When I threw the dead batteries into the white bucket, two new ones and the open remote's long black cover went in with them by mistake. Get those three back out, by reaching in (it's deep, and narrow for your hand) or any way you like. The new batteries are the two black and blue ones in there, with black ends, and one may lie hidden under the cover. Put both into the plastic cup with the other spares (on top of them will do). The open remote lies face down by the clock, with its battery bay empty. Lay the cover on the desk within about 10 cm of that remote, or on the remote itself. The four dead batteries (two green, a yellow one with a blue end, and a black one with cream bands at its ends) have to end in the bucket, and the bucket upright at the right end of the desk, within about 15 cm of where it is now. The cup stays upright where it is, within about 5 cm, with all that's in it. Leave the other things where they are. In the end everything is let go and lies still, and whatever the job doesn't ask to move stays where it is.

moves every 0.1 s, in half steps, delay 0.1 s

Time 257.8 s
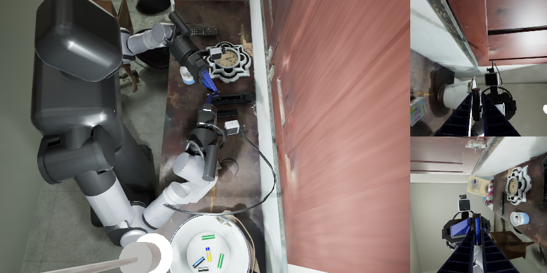C568 R506696368522517596501598483013e448710263 L512696367562512422501401486013e414718438

L500500498500500500487
L500500498500500500487
L500500500500500500487
R498502500500498500516
R498502500500498500516
R500500500500500502513
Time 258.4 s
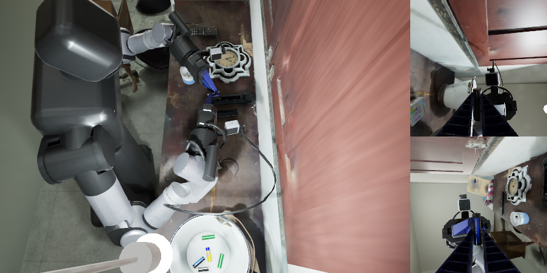C568 R506697368521517596501598482026e448710263 L512696367562512422501401486013e414718438

hold
hold
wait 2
R494496476494500496500 L491502513502500498490
R489494451487500491500 L482504527506500498490
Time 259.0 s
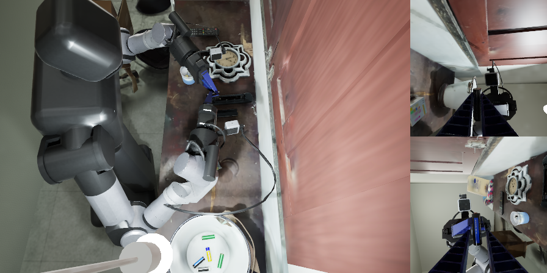C568 R506696367521518596501598482028e448709262 L512696367562512422500401485013e414717439

R492500435481500489500 L480510535510498499490
R495508431481500489500 L482512535514500499490
R499514430481500489500 L481516537518500499490
R501520430481500491500 L483518539520500497490
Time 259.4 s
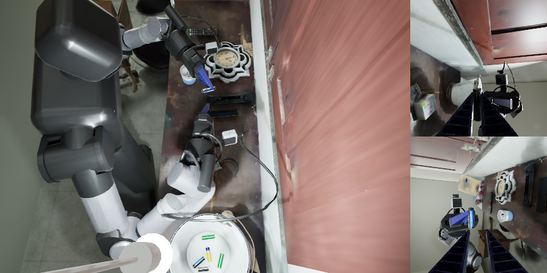C568 R504697353522530593510594468028e444703252 L508698375562518424499403476013e409715444

R503520430481500491500 L486524535522500495490
R501518430481500491500 L488524533524500496490
R501516430479500491500 L488524531524500498490
R501516430479500491500 L488524533524500498490
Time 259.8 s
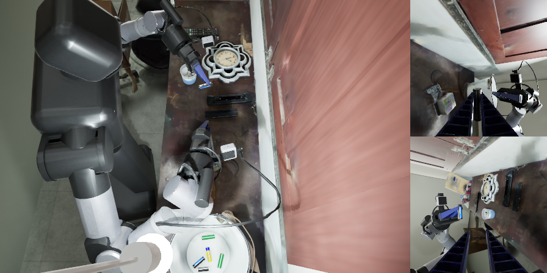C568 R504701339524541588517587454028e440698246 L505703382563529428496408460013e407711449

R501514428481500491500e481484483 L488526533524502498490
R499512428480500493500e481486487 L488524533524502498490
R499510428480498493500 L488524533524502498490
R499510428479498491500 L488524533524504498490
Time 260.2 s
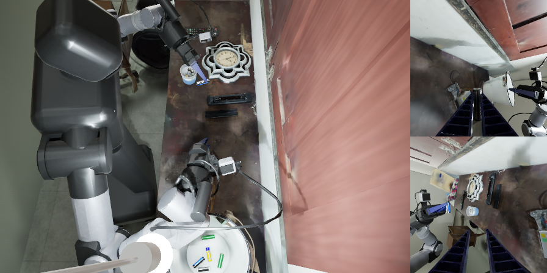C568 R503704324525552581524578442028e436693242 L503708388563540433493417445013e405707454

R499510428478498493496 L488526533524504500490
R497508428478498493500 L490524533524502500490
R499508428478498495500 L488524533524504498490
R497508428478498495500 L488524533524504498490
